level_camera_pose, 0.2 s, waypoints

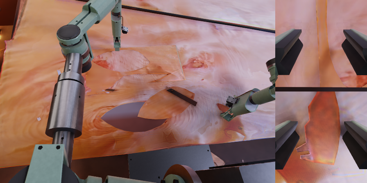R 474 761 290, 1 99 15, 56 -13 82, 52. L -62 720 629, -2 100 -1, 9 -1 -100, 48. Camera 755, 6 89 44, 100 -6 0
R618690323501599515556487582052 L485680407498600499509499400048

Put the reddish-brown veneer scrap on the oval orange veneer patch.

R619690323500599515557487582038 L485680407498600499509499400050
